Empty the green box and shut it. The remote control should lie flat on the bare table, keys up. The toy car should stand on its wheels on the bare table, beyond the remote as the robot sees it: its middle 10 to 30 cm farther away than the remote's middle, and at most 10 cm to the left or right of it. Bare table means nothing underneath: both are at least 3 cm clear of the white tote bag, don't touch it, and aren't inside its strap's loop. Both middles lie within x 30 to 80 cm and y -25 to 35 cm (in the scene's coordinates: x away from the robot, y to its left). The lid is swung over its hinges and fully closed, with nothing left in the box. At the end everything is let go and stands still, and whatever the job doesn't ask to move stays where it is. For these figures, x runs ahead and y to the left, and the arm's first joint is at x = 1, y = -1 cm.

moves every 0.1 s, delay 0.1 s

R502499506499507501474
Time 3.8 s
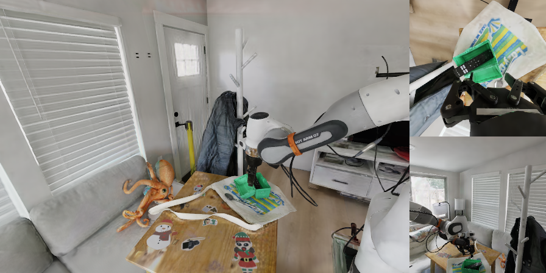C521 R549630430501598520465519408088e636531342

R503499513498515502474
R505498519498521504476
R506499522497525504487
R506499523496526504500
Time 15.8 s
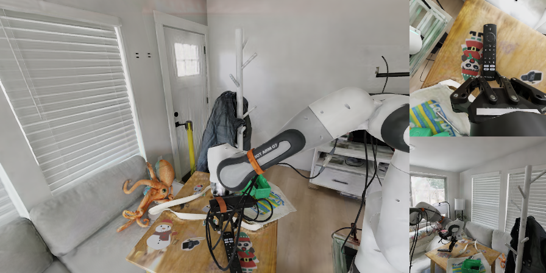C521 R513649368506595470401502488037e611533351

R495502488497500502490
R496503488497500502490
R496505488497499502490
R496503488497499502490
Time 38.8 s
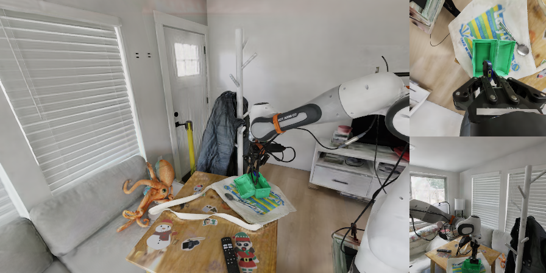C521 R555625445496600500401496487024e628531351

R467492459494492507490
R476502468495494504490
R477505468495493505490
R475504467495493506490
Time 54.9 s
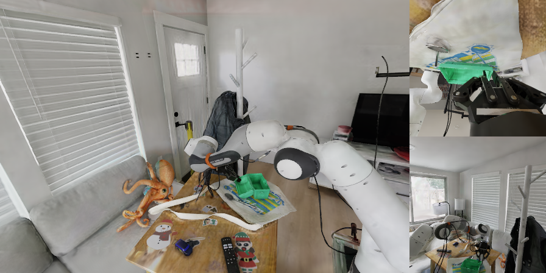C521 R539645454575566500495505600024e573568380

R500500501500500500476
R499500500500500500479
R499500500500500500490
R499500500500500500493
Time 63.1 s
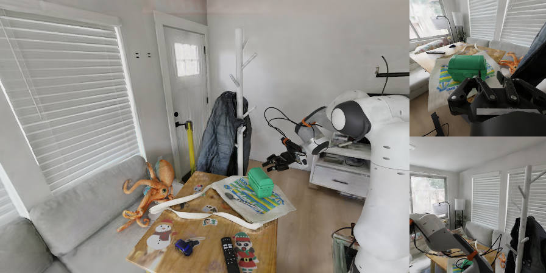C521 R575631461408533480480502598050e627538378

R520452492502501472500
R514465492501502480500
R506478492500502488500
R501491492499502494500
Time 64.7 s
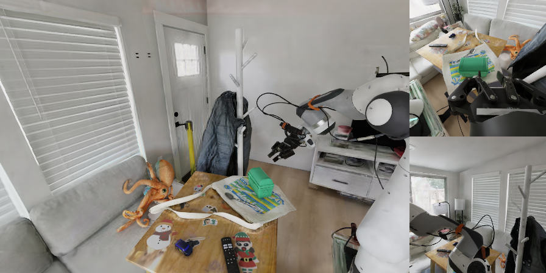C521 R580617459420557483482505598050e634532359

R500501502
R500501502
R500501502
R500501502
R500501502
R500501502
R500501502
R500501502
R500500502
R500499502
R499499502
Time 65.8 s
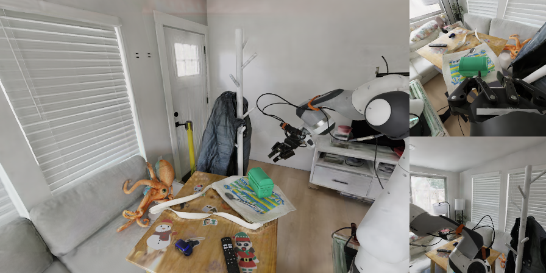C521 R581618459420558483482505598050e634532360

hold
hold
hold
hold
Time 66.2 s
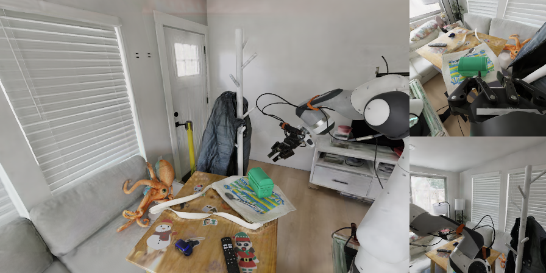C521 R580618459420558483482505598050e633532360

done
